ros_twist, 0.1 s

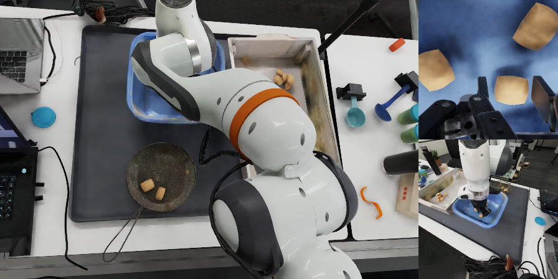R 708 177 36, -3 0 -100, 26 97 -1, 41. Camera 299 200 855, 23 -16 -96, -3 -99 16

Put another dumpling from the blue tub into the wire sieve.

twist: {linear: {x: 0.001, y: -0.001, z: -0.016}, angular: {x: 0.00, y: 0.00, z: 0.00}}
gripper: {position: 0.041}
